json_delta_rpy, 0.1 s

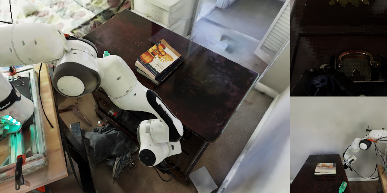R 619 -250 -234, 56 32 -76, -49 87 1, 72. Camera 331 -572 771, 21 52 -83, 93 -38 0

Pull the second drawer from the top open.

{"arm": {"position": {"x": -17.1, "y": -9.8, "z": 0.1}, "grip": 0.36}}
